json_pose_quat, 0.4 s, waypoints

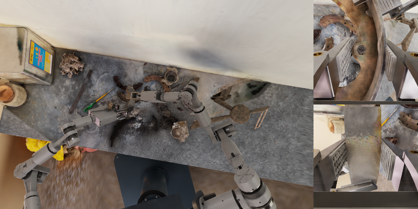R 503 -34 321, 27 73 -62, -22 -58 -78, 39. L 462 -3 305, 12 -77 -62, -66 -53 53, 35. Camera 318 -123 1488, 10 -2 -99, -26 -97 -1
{"right": {"position": [0.503, -0.034, 0.321], "rotation": [0.427, -0.887, 0.159, -0.078], "gripper": 0.039}, "left": {"position": [0.462, -0.003, 0.305], "rotation": [0.383, 0.850, -0.297, 0.206], "gripper": 0.035}}

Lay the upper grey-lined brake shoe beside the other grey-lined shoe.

{"right": {"position": [0.502, -0.035, 0.320], "rotation": [0.504, -0.842, 0.163, -0.097], "gripper": 0.000}, "left": {"position": [0.466, -0.001, 0.312], "rotation": [0.303, 0.866, -0.340, 0.208], "gripper": 0.000}}
